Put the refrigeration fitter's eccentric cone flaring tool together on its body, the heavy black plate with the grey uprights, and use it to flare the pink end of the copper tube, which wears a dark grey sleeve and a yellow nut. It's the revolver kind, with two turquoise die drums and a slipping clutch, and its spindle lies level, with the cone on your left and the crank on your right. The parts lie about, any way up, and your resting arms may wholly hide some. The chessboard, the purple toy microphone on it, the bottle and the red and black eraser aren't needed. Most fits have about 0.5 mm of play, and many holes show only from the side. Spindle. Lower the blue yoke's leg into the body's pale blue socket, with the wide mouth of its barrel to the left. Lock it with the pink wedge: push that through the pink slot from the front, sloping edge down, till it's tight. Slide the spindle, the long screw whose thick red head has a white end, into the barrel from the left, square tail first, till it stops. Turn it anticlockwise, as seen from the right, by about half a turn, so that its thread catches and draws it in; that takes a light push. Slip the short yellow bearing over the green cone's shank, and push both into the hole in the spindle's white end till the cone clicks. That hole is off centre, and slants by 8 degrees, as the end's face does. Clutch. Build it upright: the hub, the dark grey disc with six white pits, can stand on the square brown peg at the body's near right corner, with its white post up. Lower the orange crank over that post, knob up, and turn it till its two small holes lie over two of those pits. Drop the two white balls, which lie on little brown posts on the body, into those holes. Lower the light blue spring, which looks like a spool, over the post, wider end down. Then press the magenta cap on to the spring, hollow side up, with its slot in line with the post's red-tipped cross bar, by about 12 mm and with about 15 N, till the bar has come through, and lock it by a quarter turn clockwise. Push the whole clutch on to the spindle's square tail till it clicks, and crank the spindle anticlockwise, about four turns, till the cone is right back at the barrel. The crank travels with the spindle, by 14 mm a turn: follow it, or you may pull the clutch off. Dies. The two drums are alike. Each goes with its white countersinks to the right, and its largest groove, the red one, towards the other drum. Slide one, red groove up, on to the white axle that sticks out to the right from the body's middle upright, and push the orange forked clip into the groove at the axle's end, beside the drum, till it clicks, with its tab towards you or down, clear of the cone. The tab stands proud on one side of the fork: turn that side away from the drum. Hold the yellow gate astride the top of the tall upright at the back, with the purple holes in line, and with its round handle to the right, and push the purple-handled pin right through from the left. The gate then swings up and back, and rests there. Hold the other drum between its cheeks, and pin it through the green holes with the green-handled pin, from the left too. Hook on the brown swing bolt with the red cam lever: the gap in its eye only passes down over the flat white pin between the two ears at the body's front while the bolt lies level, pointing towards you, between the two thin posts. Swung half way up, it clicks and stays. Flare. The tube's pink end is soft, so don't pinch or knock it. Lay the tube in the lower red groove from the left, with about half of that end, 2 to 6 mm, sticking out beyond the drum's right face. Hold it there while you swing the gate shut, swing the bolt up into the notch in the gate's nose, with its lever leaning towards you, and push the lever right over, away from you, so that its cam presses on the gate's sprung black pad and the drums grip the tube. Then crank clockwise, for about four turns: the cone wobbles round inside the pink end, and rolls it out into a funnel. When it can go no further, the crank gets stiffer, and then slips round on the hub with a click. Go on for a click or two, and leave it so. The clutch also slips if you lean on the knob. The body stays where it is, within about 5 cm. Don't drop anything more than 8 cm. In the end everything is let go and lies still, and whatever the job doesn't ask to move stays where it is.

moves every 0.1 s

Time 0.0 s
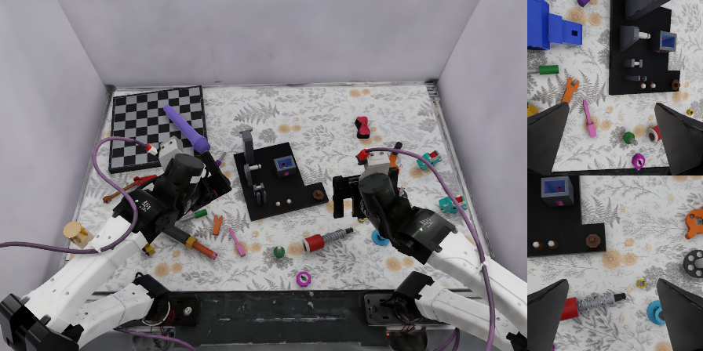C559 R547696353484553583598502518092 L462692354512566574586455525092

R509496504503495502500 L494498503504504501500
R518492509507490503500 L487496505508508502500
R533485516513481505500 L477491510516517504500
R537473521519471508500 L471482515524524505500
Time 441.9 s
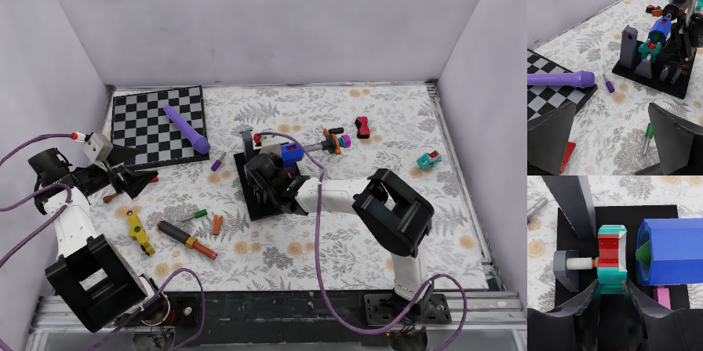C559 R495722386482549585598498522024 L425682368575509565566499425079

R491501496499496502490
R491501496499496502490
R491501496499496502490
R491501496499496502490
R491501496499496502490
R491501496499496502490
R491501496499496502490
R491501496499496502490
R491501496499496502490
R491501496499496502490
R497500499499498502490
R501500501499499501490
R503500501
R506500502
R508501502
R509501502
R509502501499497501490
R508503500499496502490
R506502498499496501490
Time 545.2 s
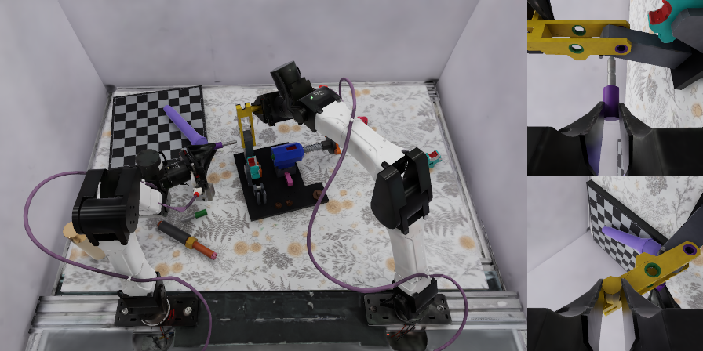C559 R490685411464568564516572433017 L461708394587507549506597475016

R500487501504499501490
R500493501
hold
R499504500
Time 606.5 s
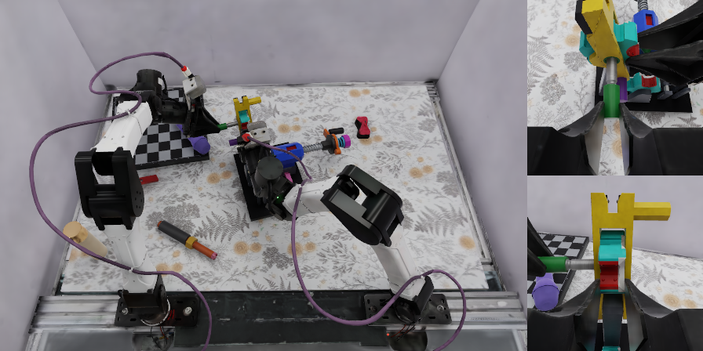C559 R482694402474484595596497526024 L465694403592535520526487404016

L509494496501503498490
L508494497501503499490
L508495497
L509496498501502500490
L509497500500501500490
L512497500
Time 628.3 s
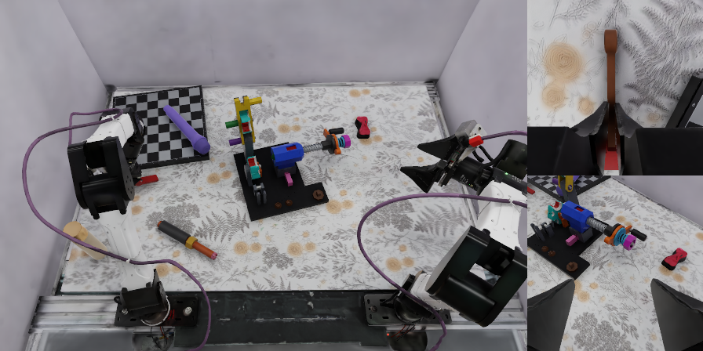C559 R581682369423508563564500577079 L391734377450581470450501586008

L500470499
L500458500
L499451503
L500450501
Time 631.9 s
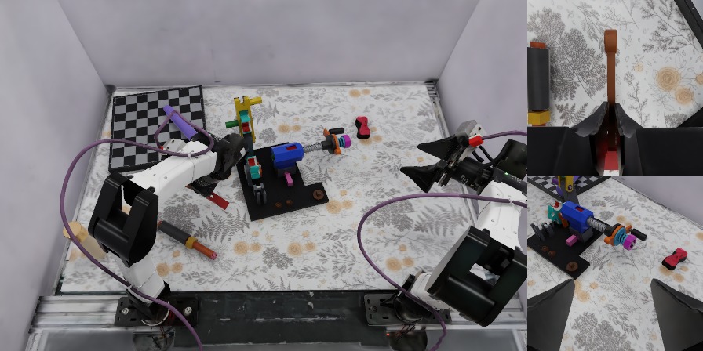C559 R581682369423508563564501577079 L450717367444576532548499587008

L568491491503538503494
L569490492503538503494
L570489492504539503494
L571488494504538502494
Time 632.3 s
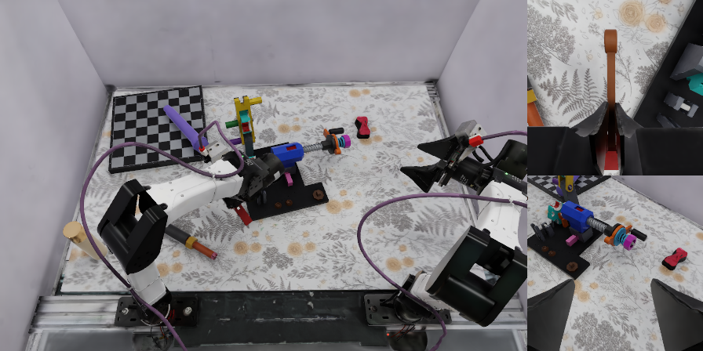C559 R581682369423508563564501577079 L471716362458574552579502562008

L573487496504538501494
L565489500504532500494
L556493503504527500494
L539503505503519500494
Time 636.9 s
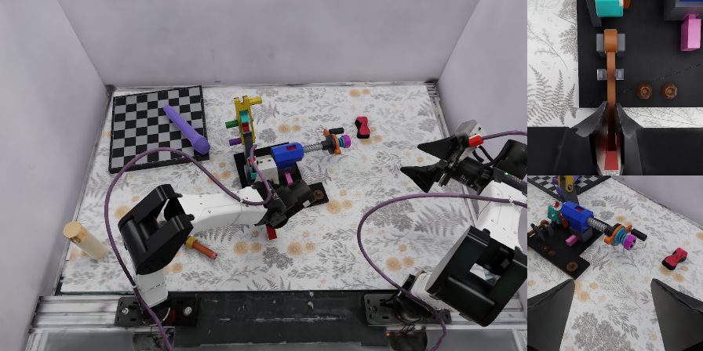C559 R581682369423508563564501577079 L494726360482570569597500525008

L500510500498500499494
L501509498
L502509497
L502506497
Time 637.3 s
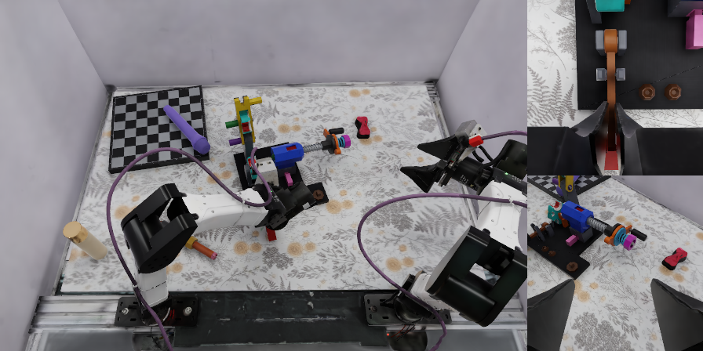C559 R581682369423508563564501577079 L493728360482570569597501525008

L502504497
L501502497
L501502498
L501502498
L501502498
L501502497
L501502497
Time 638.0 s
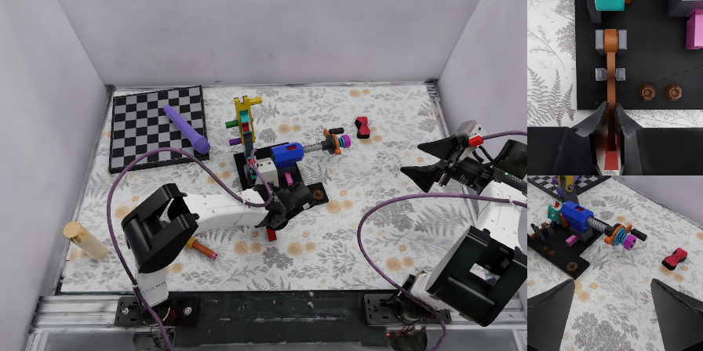C559 R581682369423508563564501577079 L494729360482570569597500526008

L501502497
L501502497
L501502498
L500502498
L500502498
L500502498
L499499500496501499494
L498496502492500497494
L498492502485501496494
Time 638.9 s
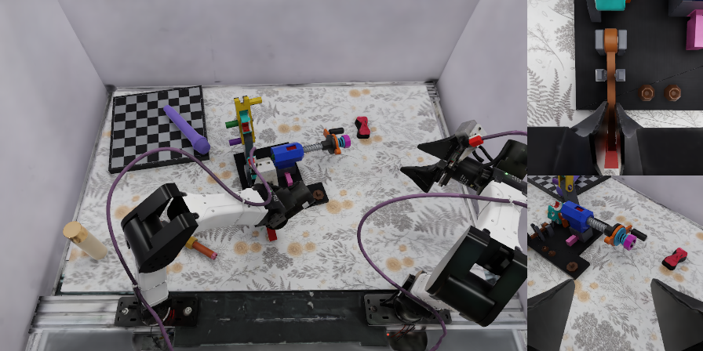C559 R581682369423508563564501577079 L494729360483572567596499526008

L498488501480501495494
L498483502476502495494
L498482502475503495494
L498482503475503495494
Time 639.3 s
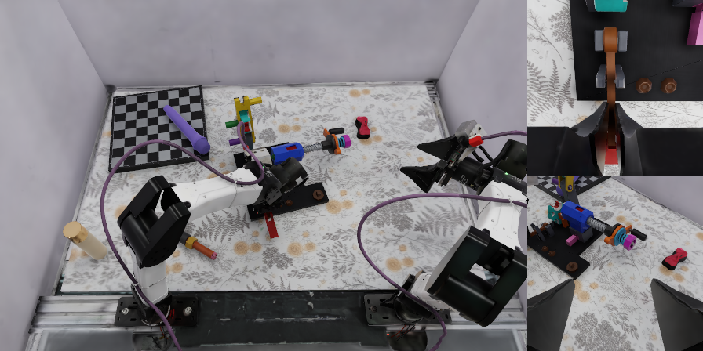C559 R581682369423508563564501577079 L494726361489587547596497528008

L497483503476504496494
L497484504477504496494
L497484505478504496494
L497486505481504497494
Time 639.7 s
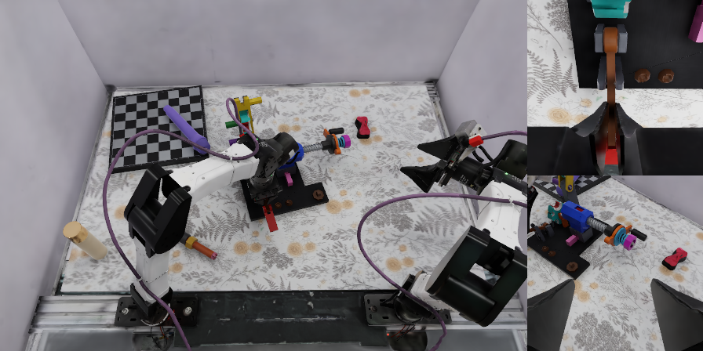C559 R581682369423508563564501577079 L493723362495597524596498528008

L497487506485504498494
L497486507491503499494
L496485510496503500494
L496487509
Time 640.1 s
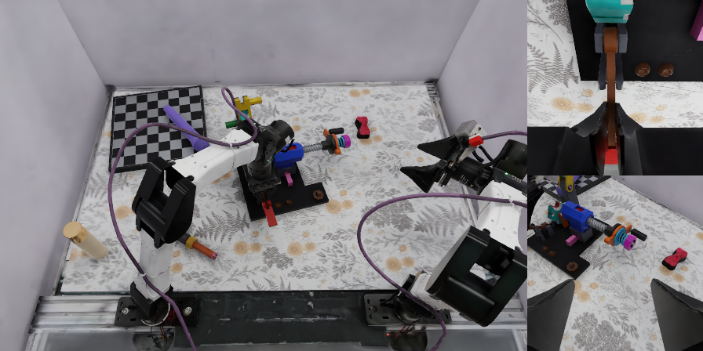C559 R581682369423508563564501577079 L493721363497599512596499528008

L496488509502503501494
L496489508503502501494
L497489509503502502494
L497489509504502502494
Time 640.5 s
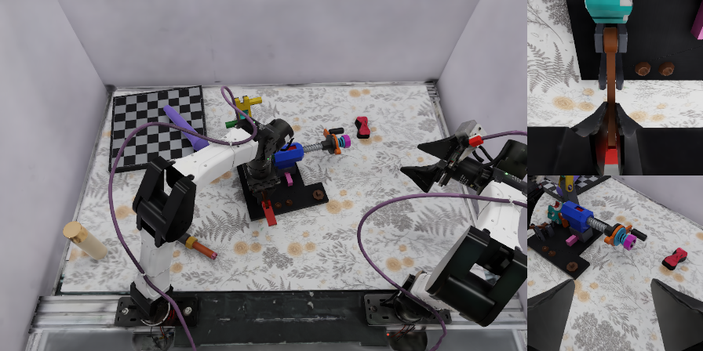C559 R581682369423508563564501577079 L493721363497599511596500527008

L497489509504502502494
L497489508504501501494
L498490508504501500494
L498490507504500500494
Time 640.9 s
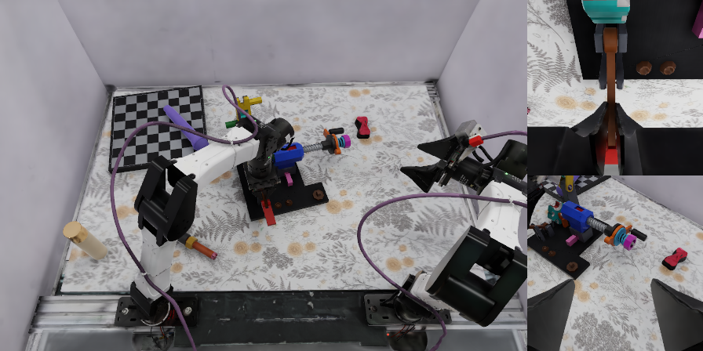C559 R581682369423508563564501577079 L493721363497599510597501525008

L498490507504500500494
L499491507504499500494
L499492506504499500494
L499495504503499500494
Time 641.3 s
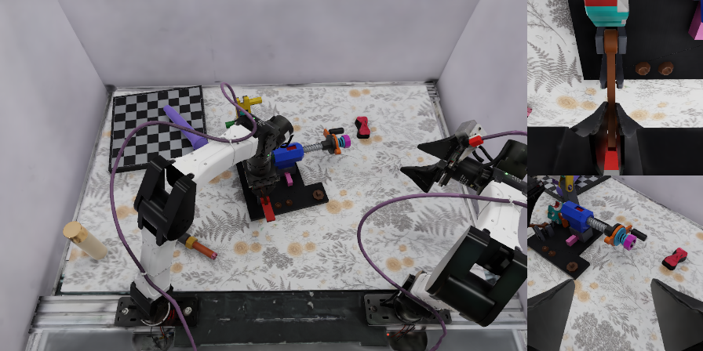C559 R581682369423508563564501577079 L493719364497599511597500525008

L500496503503500500494
L500496503
L500496503
L500497503
L500497502
L500497502
L500497502
L500497502
L500497502
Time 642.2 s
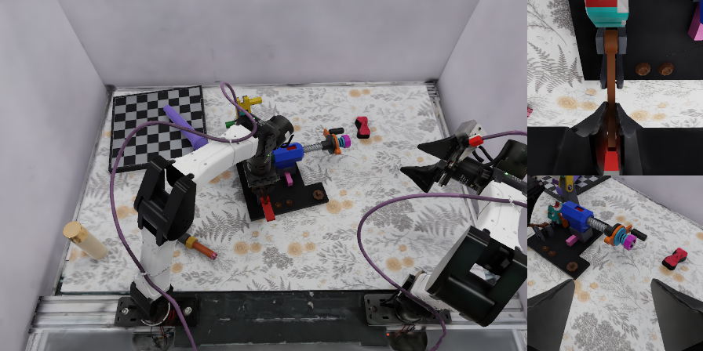C559 R581682369423508563564501577079 L492719364496599512597500525008

L500497502
L500498502
hold
hold
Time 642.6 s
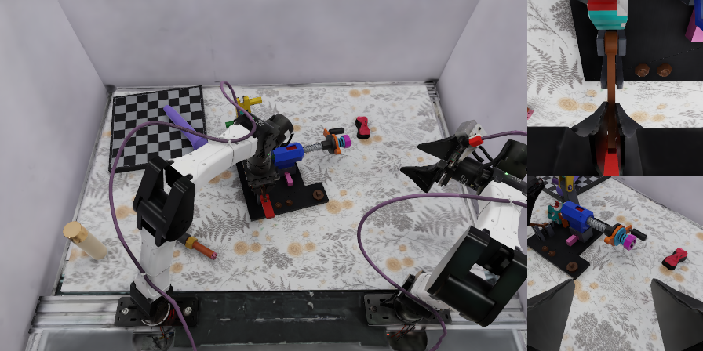C559 R581682369423508563564501577079 L492718365496599514597500525008

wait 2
L501501499
L501502498
L501502498
L501502498
L501502498499500499536
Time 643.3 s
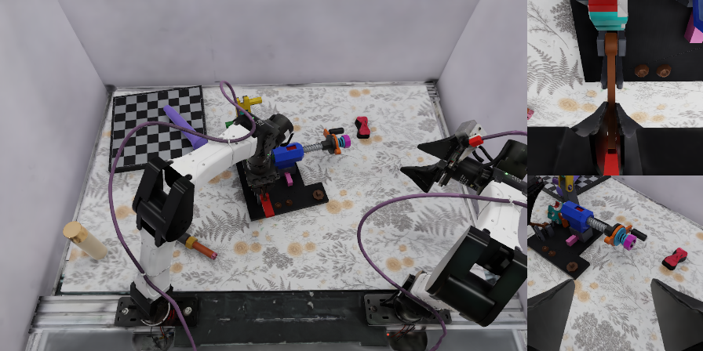C559 R581682369423508563564501577079 L492718365496599515597500525010

L501502498499500500536
L501503497498500500530
L500510493495500501500
L500515492493500502500
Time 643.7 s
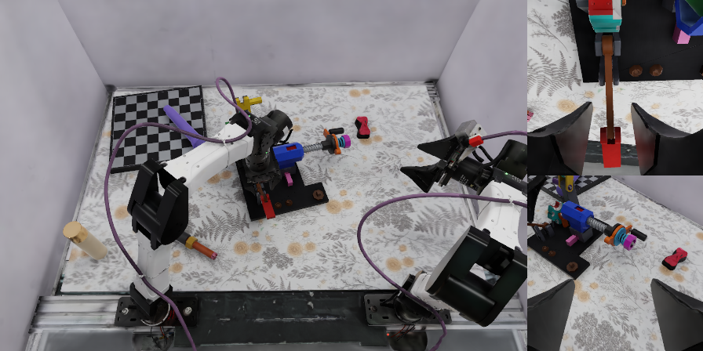C559 R581682369423508563564501577079 L492715367498598520597496525043

L500515492493500502500
L500515493493500502500
L501506490494501502500
L502495488496501502500
L503479486
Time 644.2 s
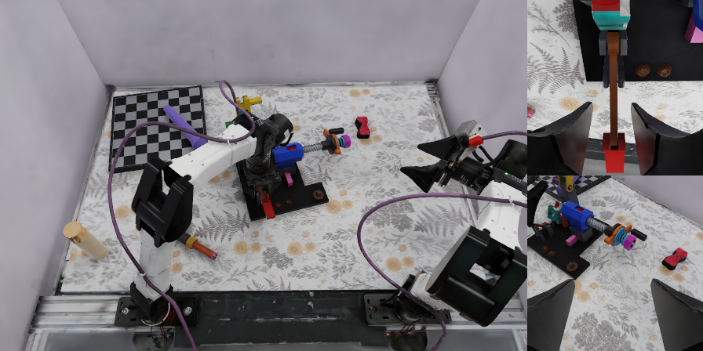C559 R581682369423508563564501577079 L492717365496599515597501525043

L505467487
L506463486
L504462485
L500471488
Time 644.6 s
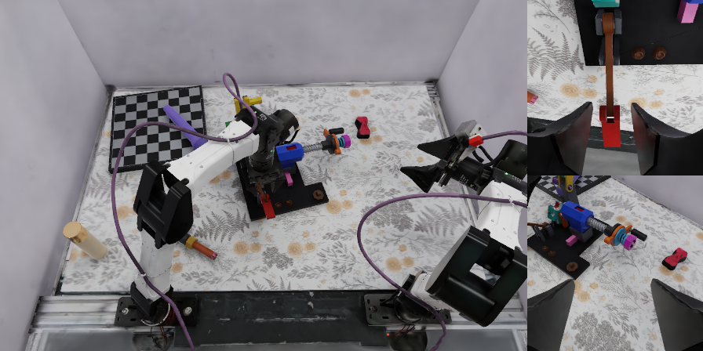C559 R581682369423508563564501577079 L494711362496599514597501524043

L499478491
L499484494
L500485496502499498500
L501485497503499497500
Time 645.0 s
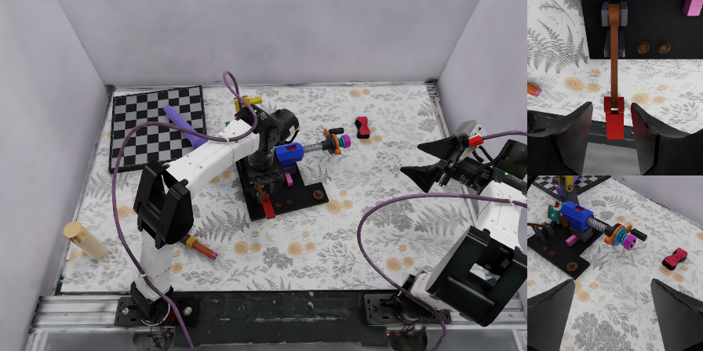C559 R581682369423508563564501577079 L493709361494599512597503524043

L502485498503499497500
L502486498503499497500
L502488499503500498500
L501493500
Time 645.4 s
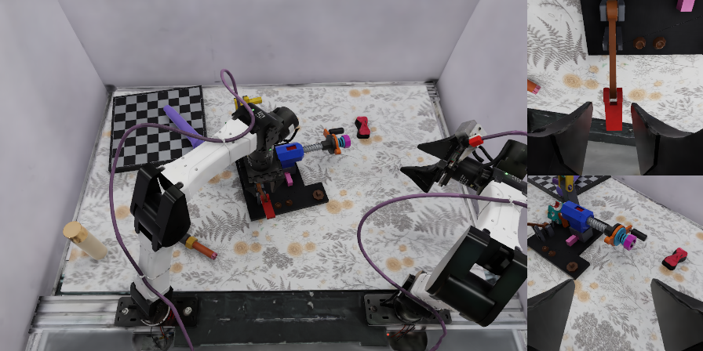C559 R581682369423508563564501577079 L493706360496599515597500525043

L500498501
L499502501
L499503501
L499503501
L499502501
L499502501
L499502501
L499502501
L499502501
L499502501
R491498502497499498500 L490495500498497500500
R483496505493498495500 L481487498497494499500
R468493511488499491500 L462479494494488496505
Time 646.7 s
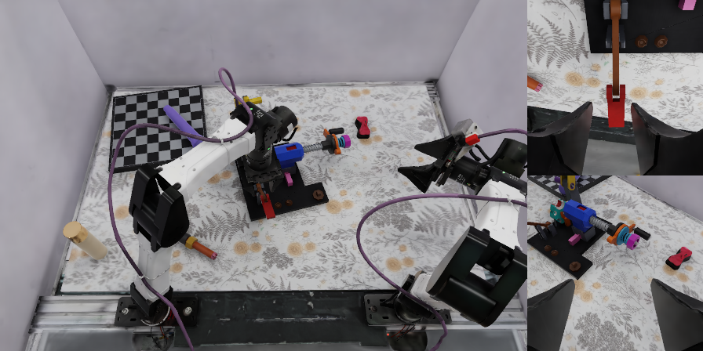C559 R578683370422511561562503578079 L491704360495599514596501526043

R457488516484500486500 L447471489492482494505
R451484520482504483505 L434473483490478491507
R453483524482508481505 L429482475487476491500
R455487526483513481506 L432502472484477490507
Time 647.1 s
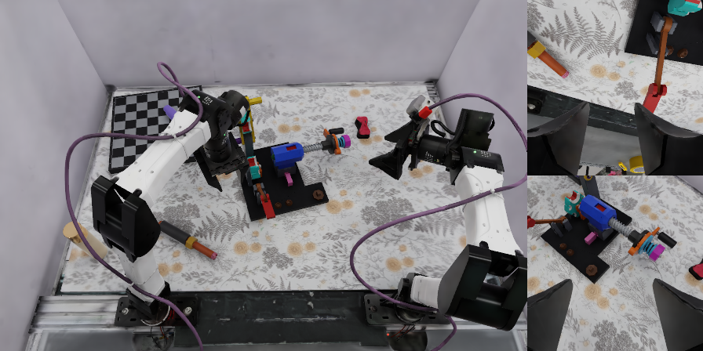C559 R561679373420529553556506582083 L473696359498599511589497545050

R458491527484517482500 L436517473483478489505
R458496530486520482500 L442531476484480489506
R458497532488523483500 L448538480486482488500
R456495534493525484505 L455544485490485488500
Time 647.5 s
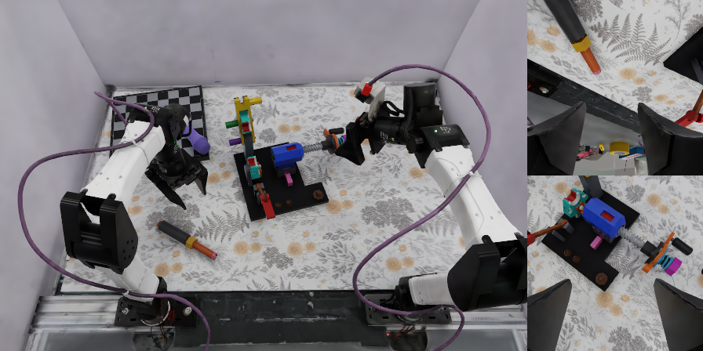C559 R540678380431552551563507578086 L448704351504600492571502571057

R455492535497527486505 L459548489493486488500
R454491537502529488505 L462552491495488488500
R453488539506530491500 L465553493496489489500
R452487540509531495500 L474547497498492490500
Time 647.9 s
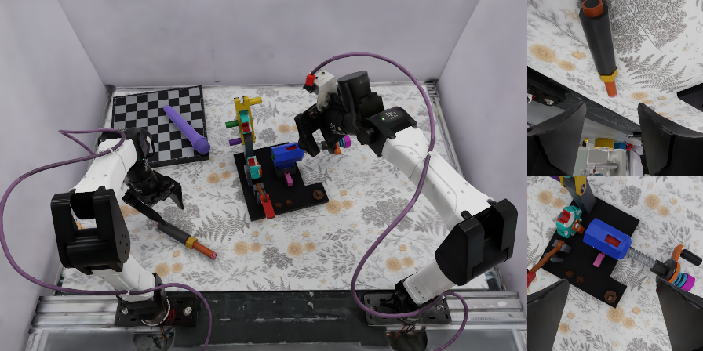C559 R523679385446562556573501569091 L434717348512598486558504581057

R451485542513531499500 L483543499498495491500
R448482543517532504500 L495531500499499493500
R446479544520531508500 L502519499499501493500
R445476544522530513500 L505510498499501494500
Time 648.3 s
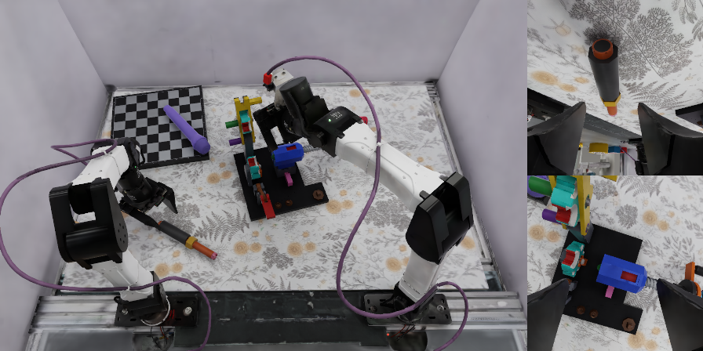C559 R502684393463561570586493551091 L428726349515598488554502584057

R445473544523529517500 L506507496498501494500
R455472539522526518500 L506507495498500494500
R463470534520523519500 L506507494497500494500
R480468525517518516500 L506507494497500495500
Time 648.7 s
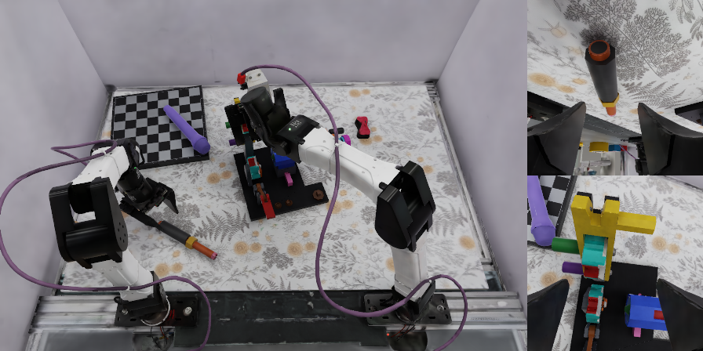C559 R488686400471551581593494537091 L429726349517598488554501584057

R491465520514513513500 L505505495497500497500
R497465515512510510500 L503502497
R498467512510508509500
R498470511509507508500
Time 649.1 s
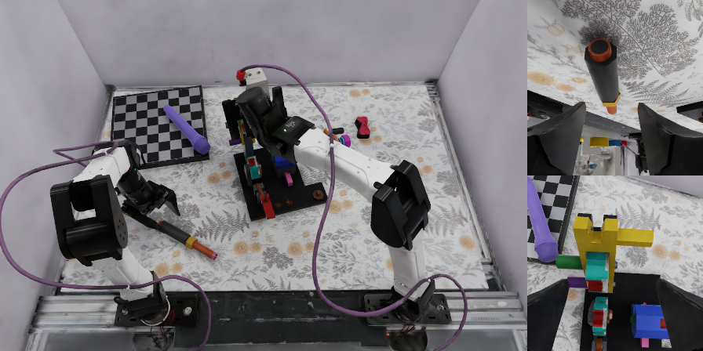C559 R486684403475545586595497530091 L430728348520597486554501584057

R498473510509506507500
R498477508508505506500
R498484505505503504500
R499492501502502502500
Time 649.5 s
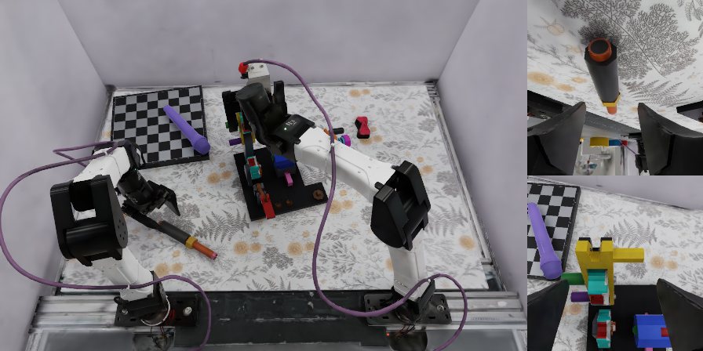C559 R486679405476538589597500525091 L430728348520597486554501584057

R499496500
hold
R500504499
R500505499
R500505499
R500505499
R500505499
R500504498
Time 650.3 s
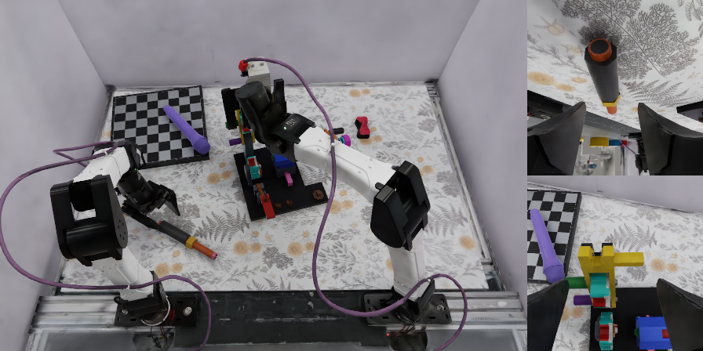C559 R486677406477536590597501524091 L430728347520597486554501584057

R500504499
R500503499
R499502499
hold
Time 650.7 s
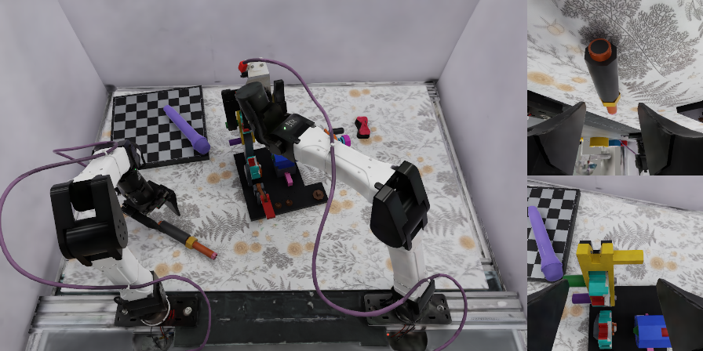C559 R486677405477537590597501524091 L430728347520597486554501584057

hold
hold
hold
L502509497
L504517494500499499500
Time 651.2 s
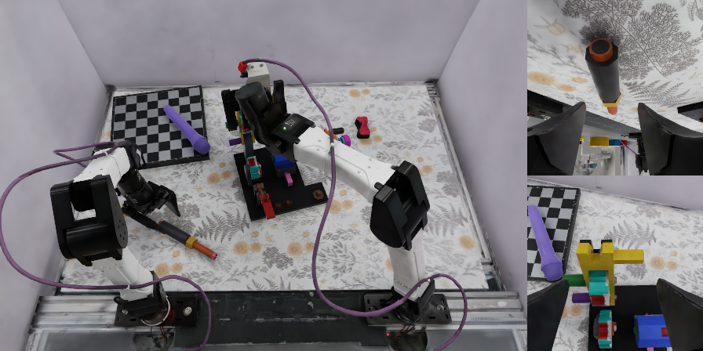C559 R486678405477538590597501524091 L430728347520597485554501584057

L504517495
L503517500502497500500
L502515505504497500500
L503516505503497500500
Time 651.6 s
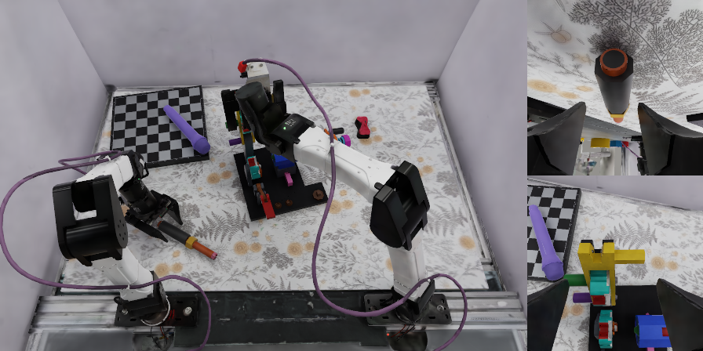C559 R486678405477538590597501525091 L431734343521596483554503584057

L503514505503497500500
L502510507503497500500
L503510506502497499500
L503510505502497499500
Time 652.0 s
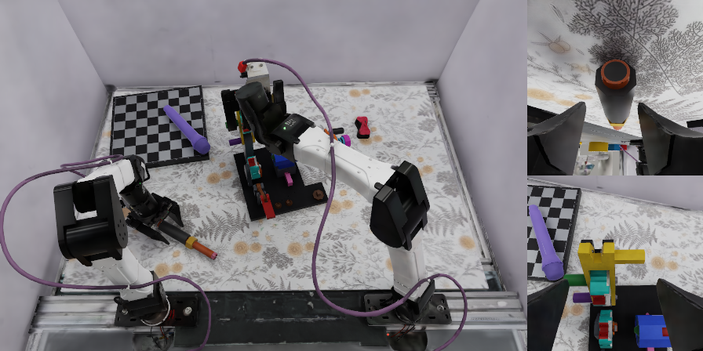C559 R486678405477538590597501525091 L431736343520597485553502585057

L504511504501497499500
L504512503501497499500
L504510504501497498500
L504508504
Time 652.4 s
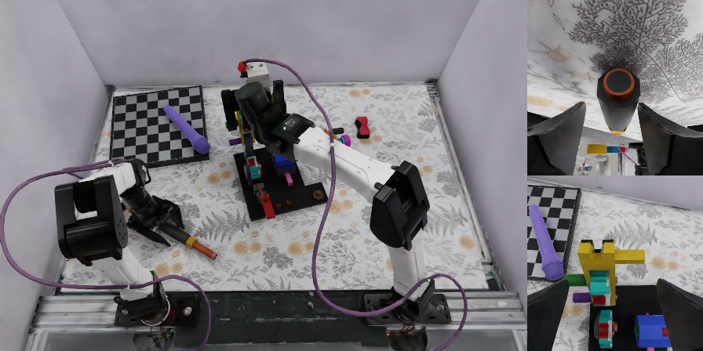C559 R486678405477538590597501525091 L431738342520597485552502586057

L504505505
L504504505
L504503504
L504503504
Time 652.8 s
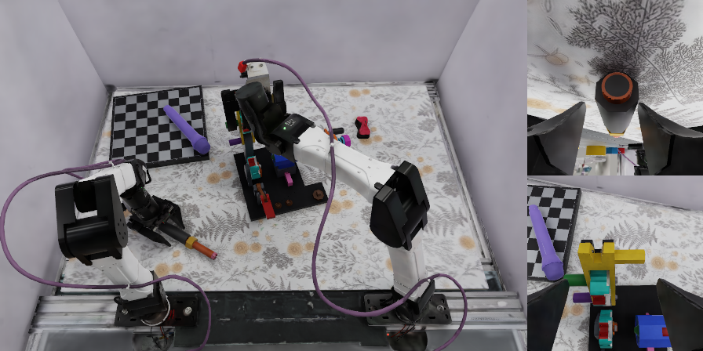C559 R486678405477538590597501525091 L431739343520597486551502586057

L504503503
L503502502
L502500502
hold
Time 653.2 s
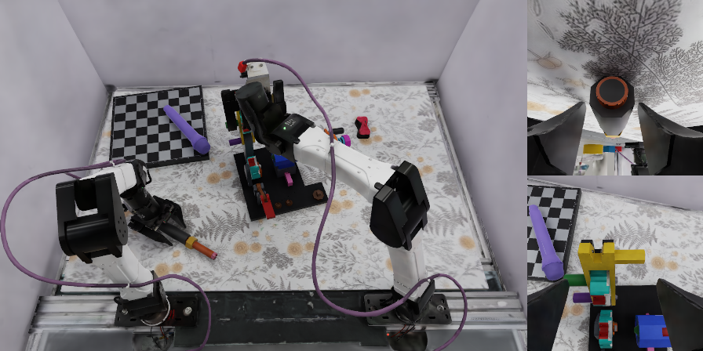C559 R486678405477538590597501525091 L432740343522597487550501587057

hold
hold
hold
L500500500500501501460
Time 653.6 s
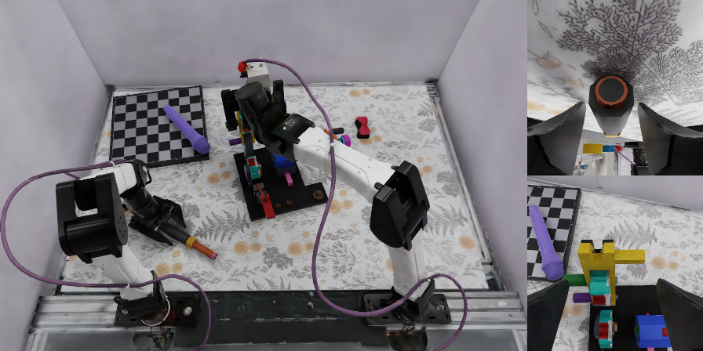C559 R486678405477538590597501525091 L432740343522597487550500587052

L500500500500501501460
L499500500500501501471
L498500500500500501488
L498500500500500501488
L498500500500500501488
L498492500
L498484499
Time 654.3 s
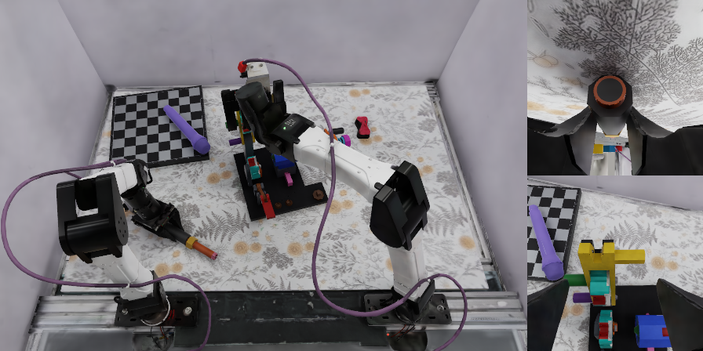C559 R486678405477538590597501525091 L433740343522596486550501586030

L498471500
L498459501
L498453504
L499454501
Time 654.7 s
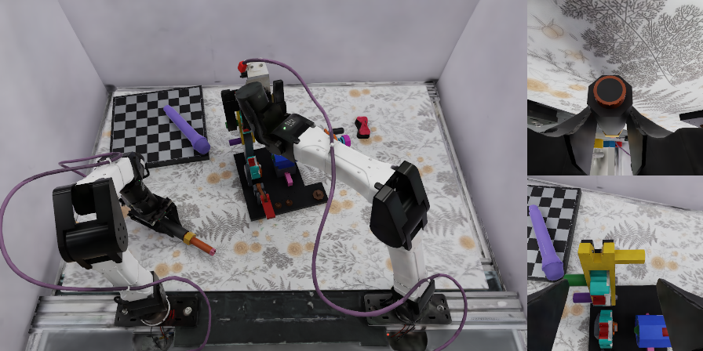C559 R486678405477538590597501525091 L432732344522597487550500586030

L500467497
L500479495
L500487496
L499489499
